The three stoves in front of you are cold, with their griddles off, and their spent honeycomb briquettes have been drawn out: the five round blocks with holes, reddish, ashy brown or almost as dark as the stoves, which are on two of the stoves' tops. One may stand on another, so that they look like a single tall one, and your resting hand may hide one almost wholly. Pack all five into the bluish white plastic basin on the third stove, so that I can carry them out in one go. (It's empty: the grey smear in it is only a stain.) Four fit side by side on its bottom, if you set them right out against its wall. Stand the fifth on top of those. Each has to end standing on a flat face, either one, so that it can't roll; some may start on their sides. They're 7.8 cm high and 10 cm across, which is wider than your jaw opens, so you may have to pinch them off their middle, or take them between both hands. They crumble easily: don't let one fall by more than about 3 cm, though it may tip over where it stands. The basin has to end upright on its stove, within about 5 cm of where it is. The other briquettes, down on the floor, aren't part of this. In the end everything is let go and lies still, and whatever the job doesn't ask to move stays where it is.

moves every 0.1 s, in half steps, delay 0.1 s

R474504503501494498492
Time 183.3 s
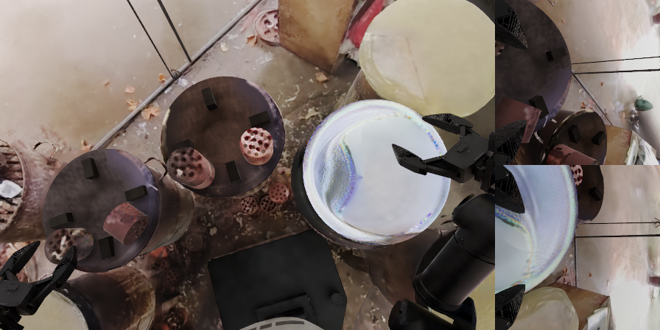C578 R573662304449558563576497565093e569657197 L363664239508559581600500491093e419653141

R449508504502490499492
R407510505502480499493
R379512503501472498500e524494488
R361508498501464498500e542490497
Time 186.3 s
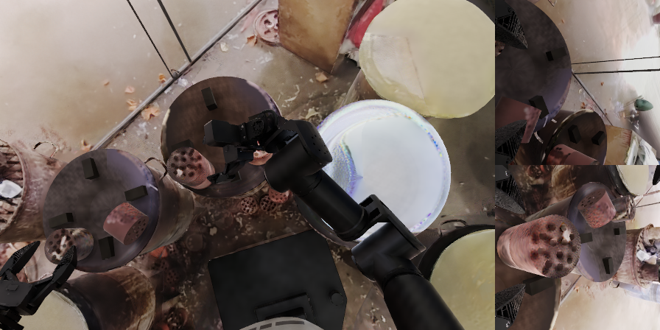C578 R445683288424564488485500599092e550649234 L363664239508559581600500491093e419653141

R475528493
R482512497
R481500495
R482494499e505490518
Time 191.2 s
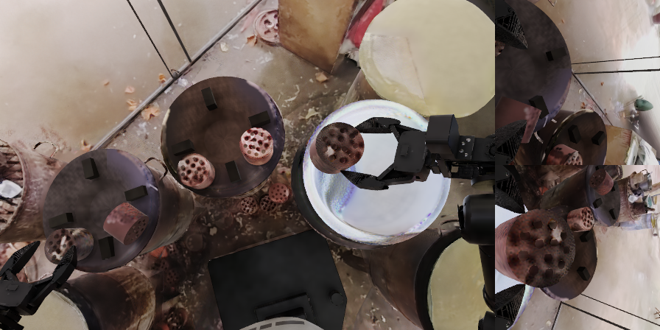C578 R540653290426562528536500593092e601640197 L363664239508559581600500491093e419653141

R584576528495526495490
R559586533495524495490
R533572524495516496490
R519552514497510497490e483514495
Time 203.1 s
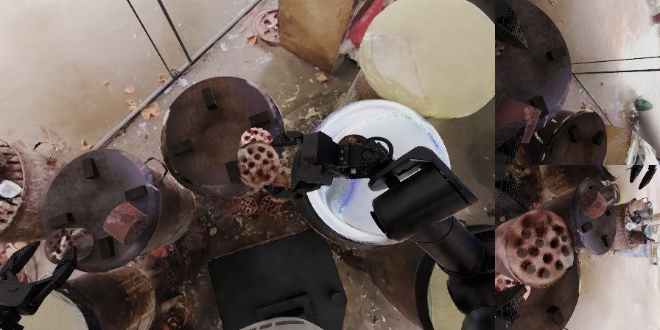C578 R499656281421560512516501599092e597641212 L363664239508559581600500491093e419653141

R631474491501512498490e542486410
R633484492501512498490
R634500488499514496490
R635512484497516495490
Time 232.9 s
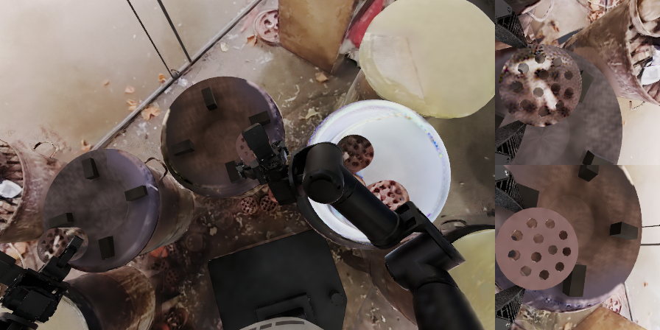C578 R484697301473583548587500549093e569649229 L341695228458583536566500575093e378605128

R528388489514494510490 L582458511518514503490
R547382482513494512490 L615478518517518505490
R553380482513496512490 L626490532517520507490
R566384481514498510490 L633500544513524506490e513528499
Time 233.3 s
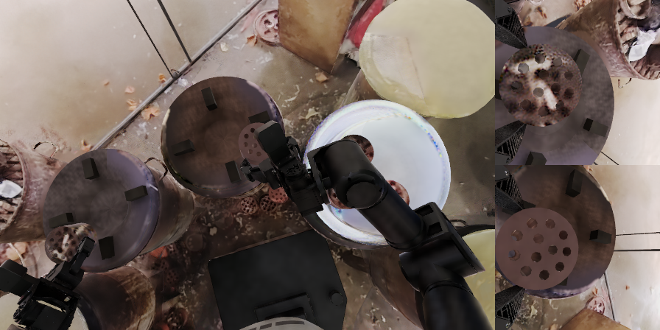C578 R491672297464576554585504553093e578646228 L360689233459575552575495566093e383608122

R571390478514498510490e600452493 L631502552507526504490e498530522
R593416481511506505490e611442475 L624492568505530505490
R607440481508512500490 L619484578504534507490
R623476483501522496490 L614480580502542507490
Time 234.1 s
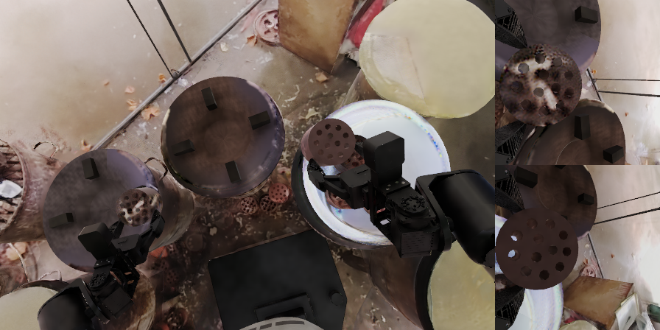C578 R536654290477572565595504529093e608632205 L409687260489572568599501515092e378619145

R634546496488540497490 L613496580502552501490
R633556494485540496490e509486430 L613502578502546501490
R630558495485540496490e514478444 L614504580502544501490
R617554492486536492490 L617506577498540499490
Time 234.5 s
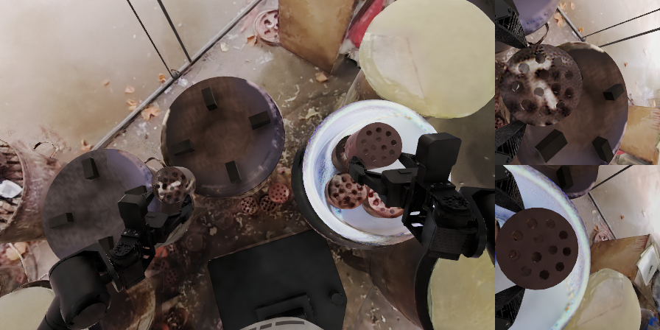C578 R562664290497578562600503501093e609632190 L432688275513572568598502479092e383631164

R600546491486534492490 L614504576498534501490e557546614
R571532493489526495490 L617504577496528501490e569540617
R547522495493518496490e518474495 L623504572494526500490
R524512496497508497490e521470498 L624508568492522500490
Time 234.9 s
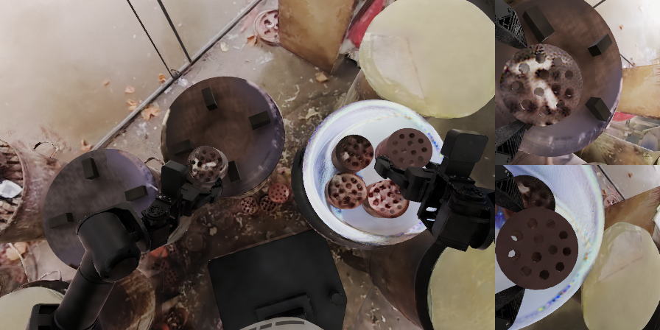C578 R577671288511582556598499481093e610630186 L455691290526576560591502458092e396638187

R509506496 L621512565491518502490
L609514554489514503490
L596514544489510503490
Re514480502 L568510532493506504490
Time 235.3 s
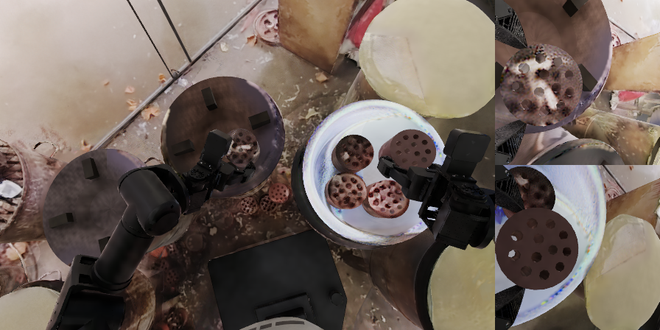C578 R578671288513582555598498481093e613627185 L477694301530581551586500450092e410637206

Re518476503 L548506520495504503490
R503502497 L524502511
L510500503
hold
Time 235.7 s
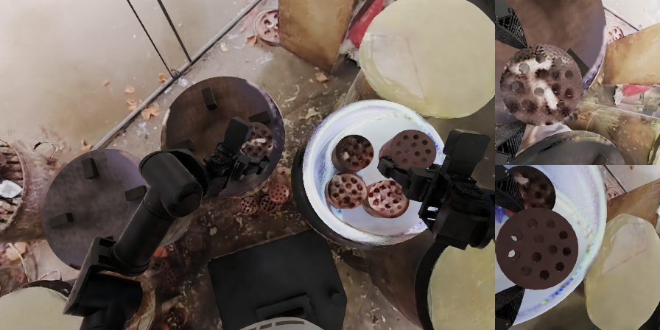C578 R579672288513583555598497481093e614625185 L483695304529582549586500448092e417636212

hold
hold
hold
hold
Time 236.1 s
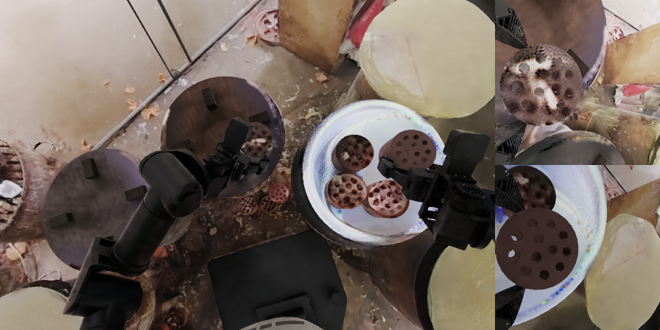C578 R579672288513583555598497481093e614624185 L482695304529582549586500448092e417636212

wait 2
R501512502500492500490 L502520501
R503526505500482500490 L502542501
R508554500498490499490 L497550495
R507572496 L493546494
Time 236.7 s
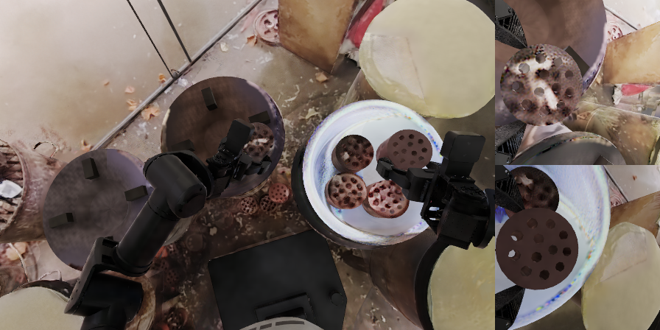C578 R579676289509582557599497489093e613625184 L484701304530582549585500448092e418637212

R498582491 L494534498
R498580493 L495526496
R498564493 L497514497
R498550493 L496508499
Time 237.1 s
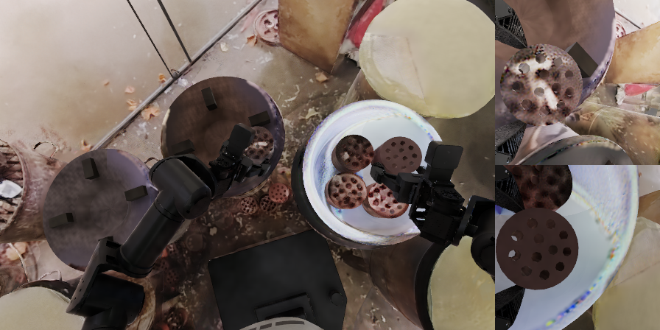C578 R580692288509582556599497489093e610628180 L483705304530582549585500448092e418637211

R499534498 L496504499
R499526498 L496502499e489492503
R498514499 Le489490503
R500500500 L500500500500500500490
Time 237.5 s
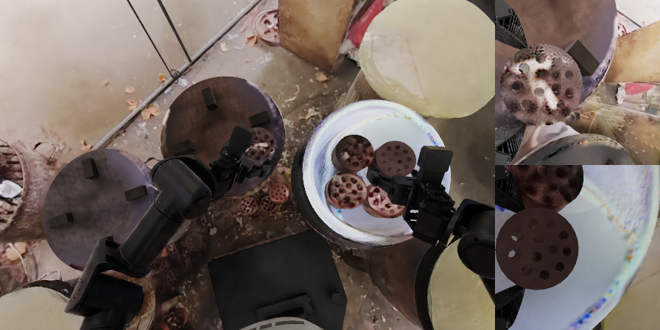C578 R580696288509582556599497489093e609629180 L483706304530582549585500448092e417637211

R500500500 L500500500
hold
hold
hold
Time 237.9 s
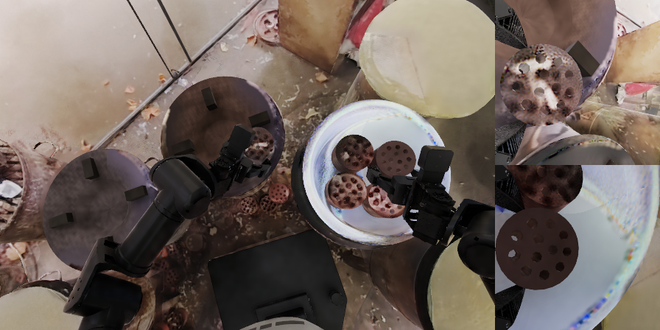C578 R579696288508583556599497489093e609629180 L483706304530582549585499448092e417637211

hold
hold
hold
hold
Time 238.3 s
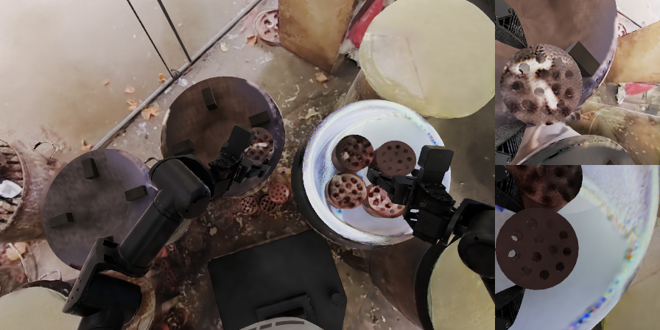C578 R580696288509583556599497489093e609629180 L483706304530582549585499448092e417636211

R500500500501498498514 L500500500499500502514
hold
hold
hold
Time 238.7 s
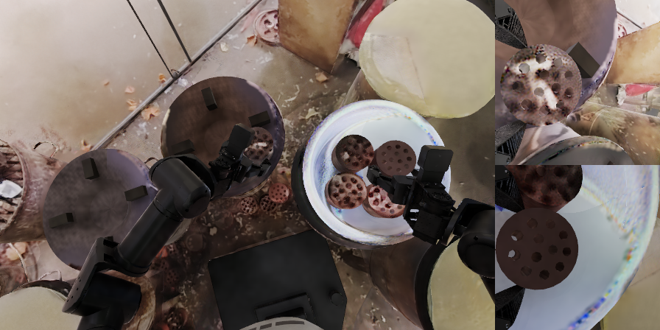C578 R580696288509582556599497489093e609629180 L483705304530582549586500448092e417636212

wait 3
R499502496 L499502496
R498504493 L498504493
R498504491 L496506493
R500504492 L494508490
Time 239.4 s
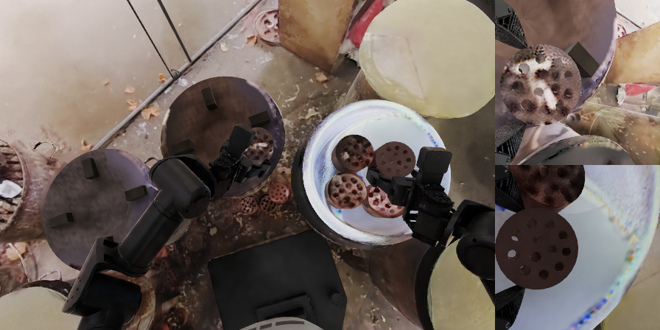C578 R579696287509582556599496490093e609629179 L483705304530582549585500448093e416636211

R499484483 L490486483
R497462474 L485466473
R492442469 L471442471502498499500
R486432467502500501500 L460430464504494499500
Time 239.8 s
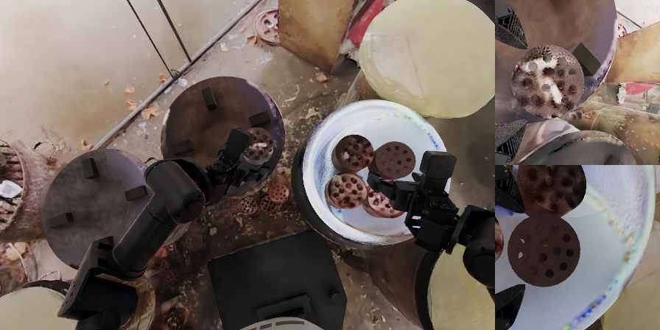C578 R578689283508583556599497490093e609628176 L481699299530582549585500448093e412637207

R450432486509496505500 L424438460509482498500
R418440502512494508500 L399450455512472495500e434522411
R386452522516490511492 L372472445506468500500
R370460534520486512492 L368478446503468505500
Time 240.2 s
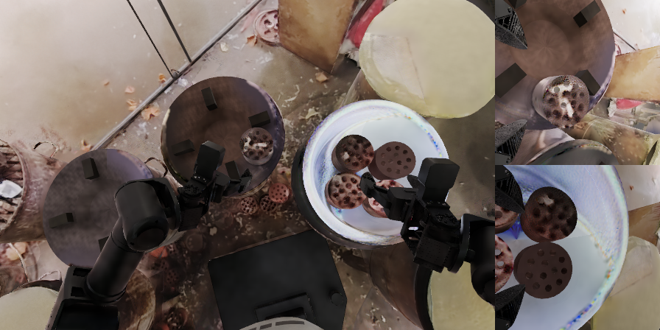C578 R563676283503578563600502493092e607630177 L463687289522578558593501463093e402639194

R360466533520486512493e462560552 L365480447500470506500
R359468529518486511500e453564557 L368480444498474506500
R353472521518486511500 L365478441497476510500
R354474515517486507500 L367478440495478509500
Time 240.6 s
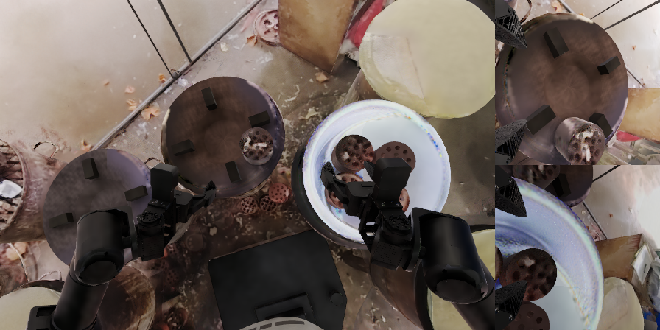C578 R536670289492568573600508503085e599641187 L437682278507579560598505481093e390637177

R348482501515486504500 L367476440495480511500
R349486497516486502500 L366476437494480513500
R349510488508486500500 L369474434492482512500
R356526488505488495500e388548522 L370474432492484514500
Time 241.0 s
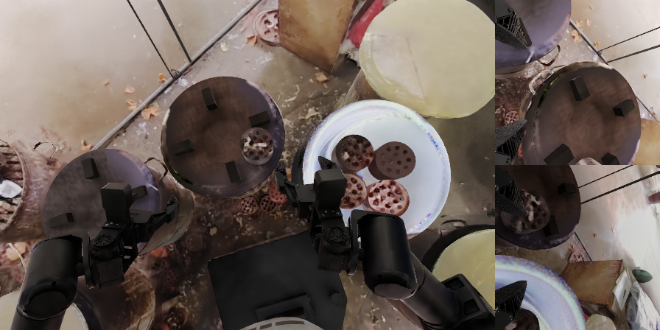C578 R507667289485559579599508513085e583652195 L411677265494582557599511494093e379626163

R386558493500492494508e408534509 L382474440492486514500
R412584496495496495508 L398478442490488512500
R455602504493500490506 L427482458493492509500
R476608504490498491500 L448488471494496507500e492472477
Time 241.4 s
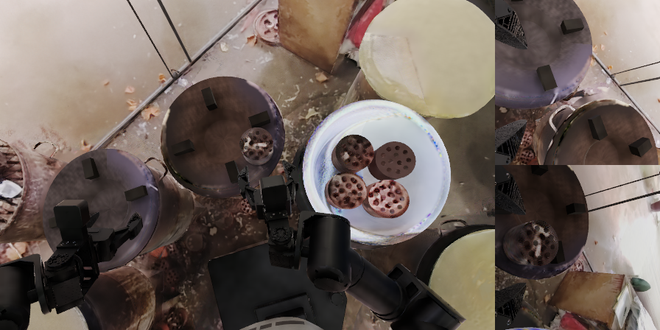C578 R489682289486561578599502515092e570657197 L391672255483584552598518502093e373613153

R495584505493500494500 L475494485e498492491
R499560502495500495500 L489498495
R500530500 L497502497
R500510500 L497502497
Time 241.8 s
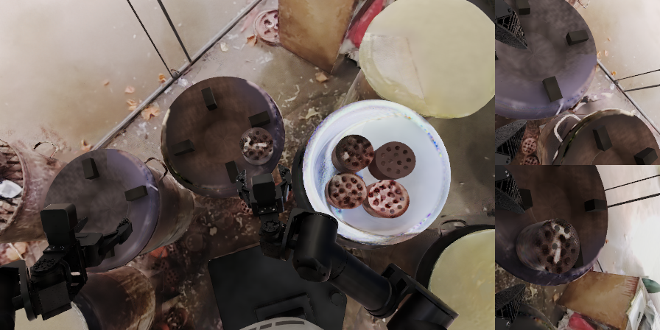C578 R489695290488564576599499516092e568657198 L389672253482585550598519502093e372610151

L497502497
L497502497
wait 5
R493516517
R487530532
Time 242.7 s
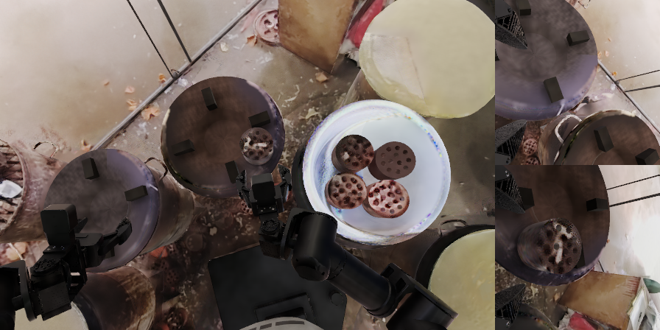C578 R488696291488564576599500516092e567657199 L388672253482585550598519502093e372610151

R490542543
R491546547
R495538538e496498536
R497524526e501496534
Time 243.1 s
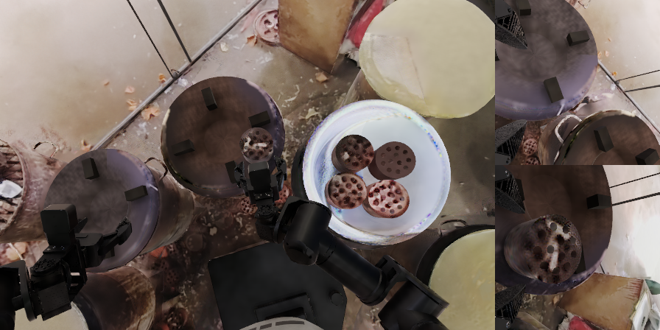C578 R485704300488564576599500515092e564658203 L388672253482585550598519502093e372610151

R500510521
R499502516
R499496516
R500496515
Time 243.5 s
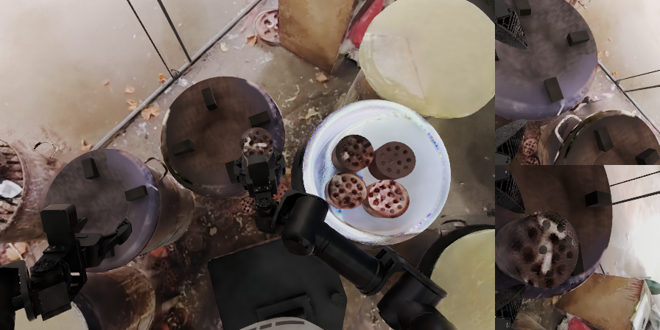C578 R485705303488564576599499516092e564657208 L388672253482585550598519502093e372610151

R499496512e507494525
R500498508e509494526
R500498506500500500460
R499500502500500500460
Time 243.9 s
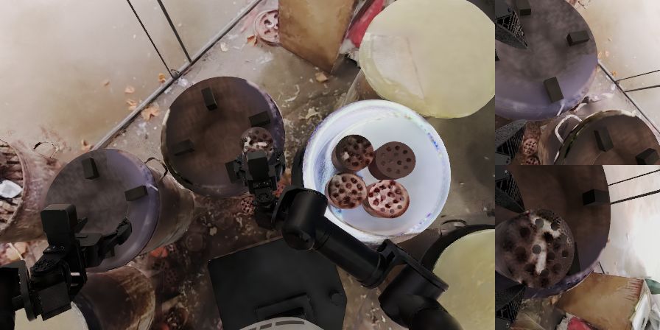C578 R485705305488564576599500515093e565656211 L388672253482585550598519502093e372610151

R499500502500500500460
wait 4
R500496500
R500492500
R500482500
R499472502
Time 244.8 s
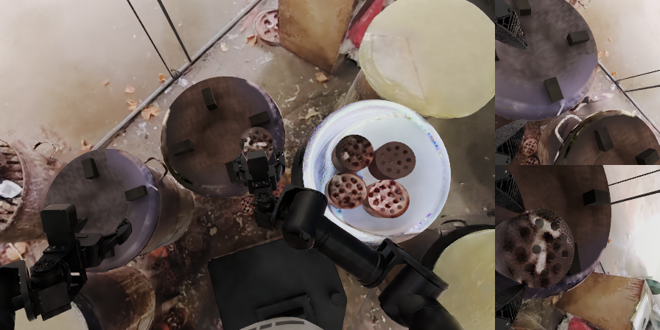C578 R485705304489565575599499516093e565656212 L388672253482585550598519502093e372610151

R500470506e510494515
R500474506e512494518
R500482506
R499488504
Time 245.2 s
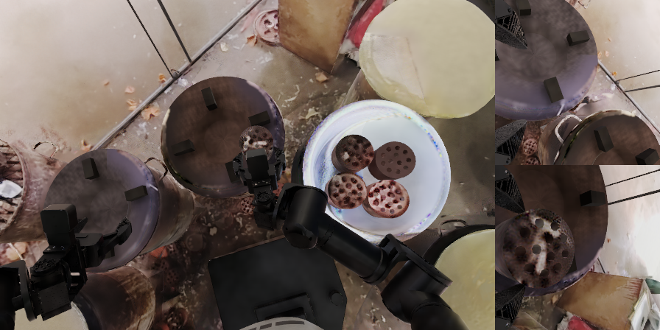C578 R485701305489565575599500515093e566656213 L388672253482585550598519502093e372610151

R501494504
R501494502
R499494502
R499494502
R499494502
R501496502
hold
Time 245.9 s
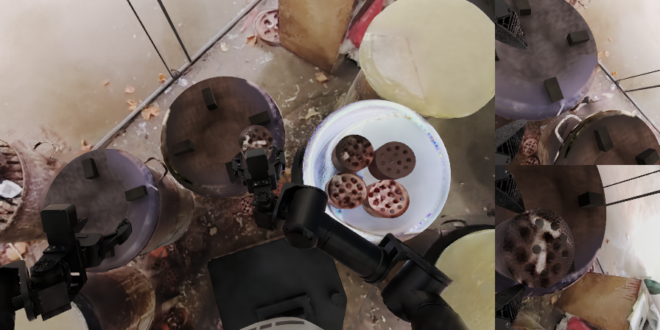C578 R485700305488564576599500515093e566655214 L388672253482585550598519502093e372610151

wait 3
R501474502
R501448502500498500490
R513406506505490505490
R527378506506482508490
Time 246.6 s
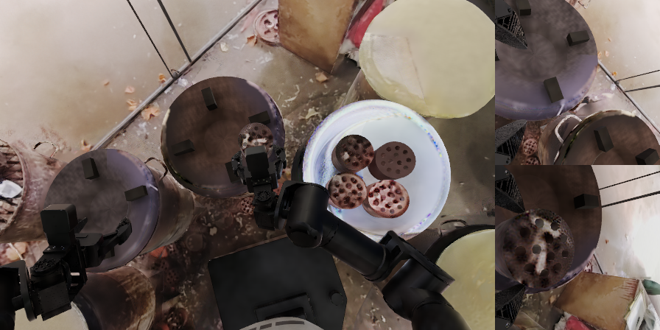C578 R485690304485564575598501519093e570654216 L388672253482585550598519502093e372610151

R548368505510478509490
R557368504514474510490e590462505
R576380497514472508490e608448491
R585386493512472508490
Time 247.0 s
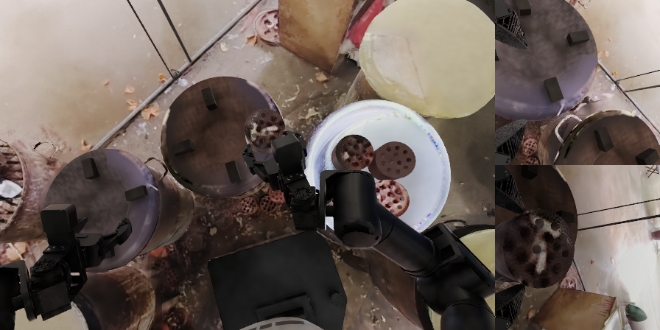C578 R496664304465556575592506539093e589644216 L388672253482585550598519502093e372610151

R603416488510476501490
R615442485509480498490
R625480475504484495490
R635502472502488492490
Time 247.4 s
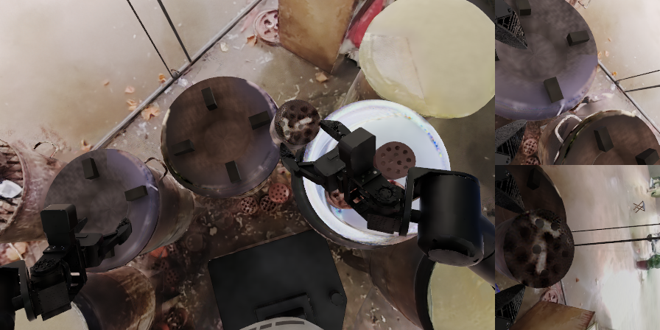C578 R516649301450551570583505555093e610628204 L388672253482585550598519502093e372610151

R642520461498492491490e522464348
R644526454494496492490e499470348
R636540445493498490490
R630552439492498483490
